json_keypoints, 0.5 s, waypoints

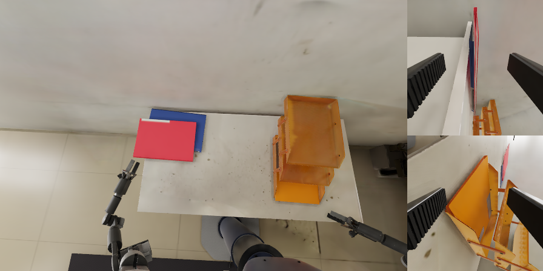R 196 -403 81, 42 81 -40, 20 35 92, 73. L 432 630 16, 94 -34 0, 1 1 100, 74. Camera 265 226 1119, 29 2 -96, 4 -100 0
{"right": {"points": [145.2, -500.4, 128.6, 186.7, -418.9, 38.1, 204.8, -386.5, 123.0]}, "left": {"points": [319.3, 671.1, 16.8, 432.3, 630.4, 63.2, 431.7, 629.4, -30.3]}}

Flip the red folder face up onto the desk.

{"right": {"points": [145.7, -500.6, 128.7, 186.7, -419.4, 37.2, 204.7, -386.0, 123.9]}, "left": {"points": [335.7, 665.7, 17.0, 448.6, 624.8, 51.6, 448.3, 624.4, -18.4]}}
